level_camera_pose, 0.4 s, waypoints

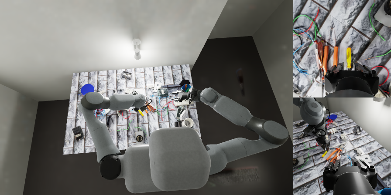R 168 1100 402, -66 71 25, 35 0 94, 38. L -75 1317 348, 1 100 0, -78 0 -63, 32. Camera 1354, -1 94 34, 100 1 0
R542775351434571525535500594038 L481829337501600500422500437032

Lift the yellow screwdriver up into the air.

R542775351434571525535500594039 L481835337500600500422500437027
